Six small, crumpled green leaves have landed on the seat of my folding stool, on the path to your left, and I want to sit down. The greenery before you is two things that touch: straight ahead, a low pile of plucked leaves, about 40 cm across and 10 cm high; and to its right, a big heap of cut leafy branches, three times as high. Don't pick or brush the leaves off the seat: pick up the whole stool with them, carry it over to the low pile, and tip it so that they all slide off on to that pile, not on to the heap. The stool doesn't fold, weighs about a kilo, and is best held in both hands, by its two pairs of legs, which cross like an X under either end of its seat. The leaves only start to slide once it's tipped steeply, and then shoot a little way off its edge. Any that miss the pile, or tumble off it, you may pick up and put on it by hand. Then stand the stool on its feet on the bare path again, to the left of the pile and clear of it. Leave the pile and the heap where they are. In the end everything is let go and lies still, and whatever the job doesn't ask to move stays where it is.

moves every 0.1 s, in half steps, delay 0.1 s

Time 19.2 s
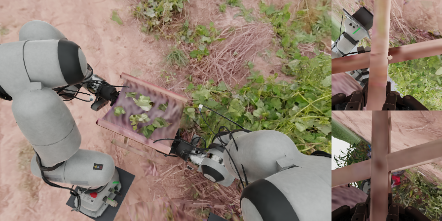C563 R490702325417509556459558430030e556583249 L465702354585525453522563574030e425588321

R627370539491502505490 L639384535490500498490
R632382539491504505490 L644398537488500499490
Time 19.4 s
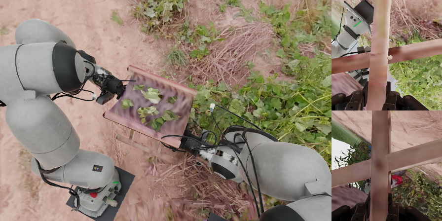C563 R499694328418510556459557429030e560580238 L474694357585524453522565573030e426585316

R637394536490506507490 L652412535487502500490
R642400533489506508490 L657420532487502500490
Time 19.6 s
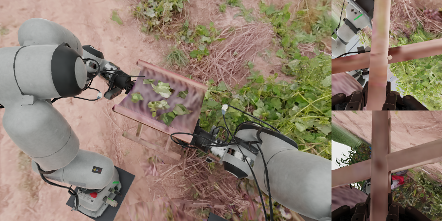C563 R508688330418510556457554428030e562578231 L485689359584524451522567571030e429584313

R646410524489506508490 L662430523485502501490
R650416518487506509490 L663438518483504502490
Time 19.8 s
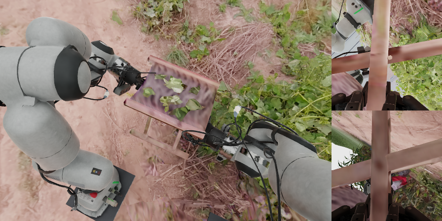C563 R519684331419511558455551427030e564577226 L496685361583524449522569569030e431584313

R649424507487506509490 L664448506482504500490
R649430500485508510490 L666456498480504501490
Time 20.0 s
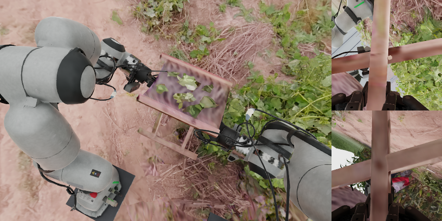C563 R528682331420512559453549426030e565577223 L505683361582524448522571567030e434584312

R649438487485508510490 L664470485478506501490
R648444476482508509490 L665478474476506501490
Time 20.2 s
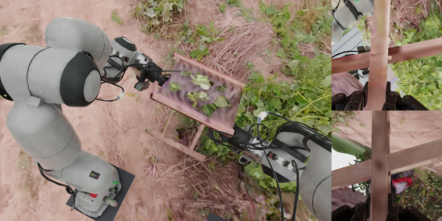C563 R541680329421513560450543425030e567577220 L519681359580524445521575563030e438585313

R645450462482508509490 L662488459476508501490
R641456450482510509490 L658492448474508502490
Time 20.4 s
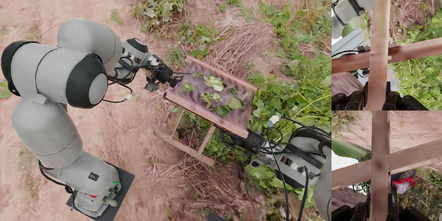C563 R552680326422514561447538424030e568577217 L530682356578523442521578559030e441586314

R626458442484510508490 L643494437476508501490
R614460437484508508490 L630496433476506501490
